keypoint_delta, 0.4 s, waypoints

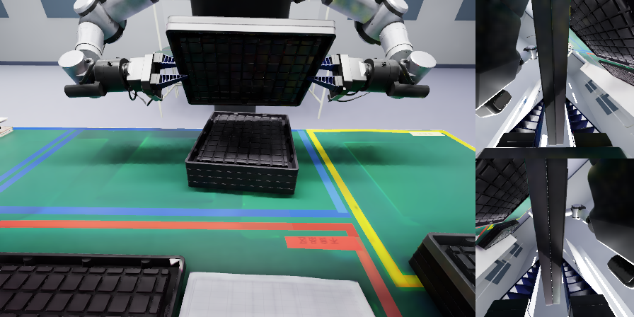R -145 134 656, 100 -1 0, -1 -62 79, 39. L 200 137 659, -100 -1 0, -1 62 -78, 39. Camera 406, 0 54 84, 100 -1 0

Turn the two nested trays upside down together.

R499510504500478526501518456 L500509502500476528499517458
